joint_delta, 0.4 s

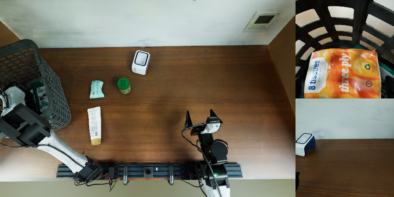R joints 4 1 1 -5 0 4, 244 -227 186, 99 9 -7, 9 -99 -6, 100. L joints 44 133 108 -79 -32 -110, 217 591 64, -52 23 -82, 48 88 -6, 95. Camera 49 -7 860, 37 1 -93, 0 -100 -2

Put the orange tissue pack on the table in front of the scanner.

L500500500500500500458
